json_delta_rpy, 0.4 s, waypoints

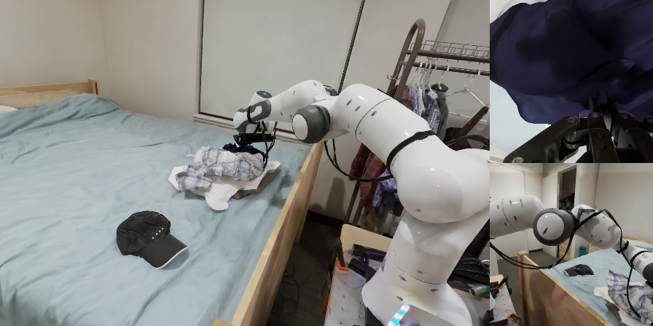R 685 -592 125, 36 -31 -88, 66 75 0, 10. Camera 197 530 592, 35 -84 -41, -90 -42 10

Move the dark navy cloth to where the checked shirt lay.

{"arm": {"position": {"x": -17.2, "y": 21.7, "z": 156.8}, "rotation": {"roll": 0.2, "pitch": 0.7, "yaw": 0.8}, "grip": 0.00}}
